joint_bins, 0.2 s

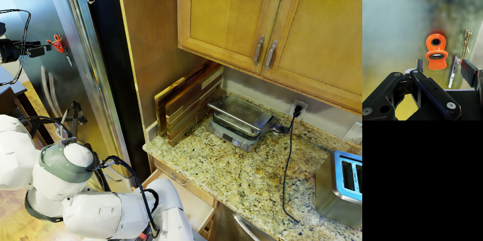R joints -33 -49 92 -66 -16 107 -111, 110 690 646, 94 16 -29, 17 -99 0, 52. Camera -203 -220 1051, 55 45 -70, 62 -78 -1

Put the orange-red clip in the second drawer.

127 128 128 128 128 129 128 157
